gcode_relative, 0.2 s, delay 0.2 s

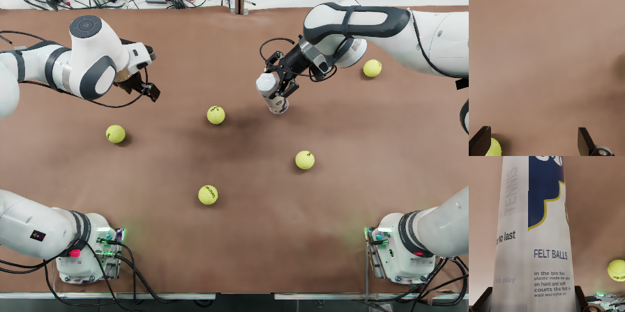R 459 -79 200, -25 65 -72, -94 -34 1, 75. L 430 332 199, 10 -4 -99, -33 -94 0, 85. Camera -72 20 1047, 32 1 -95, 0 -100 -1

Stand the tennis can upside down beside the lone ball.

T1 G91 G1 X-6.2 Y19.6 Z2.7 A4.1 B1.4 C-0.2 S35.2
T2 G91 G1 X0.0 Y0.0 Z0.0 A0.0 B0.0 C0.0 S85.0
